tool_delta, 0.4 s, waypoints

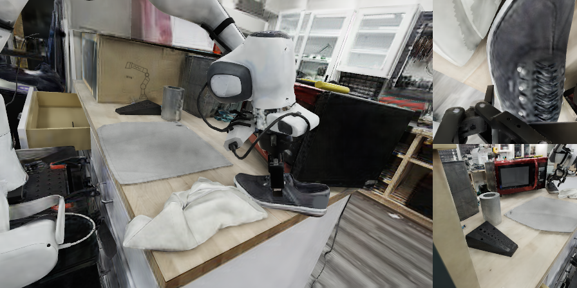R 202 259 454, 34 93 11, 18 -18 97, 88. Camera 310, 7 37 93, 98 -18 0

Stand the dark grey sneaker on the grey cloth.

R485494524501497500499
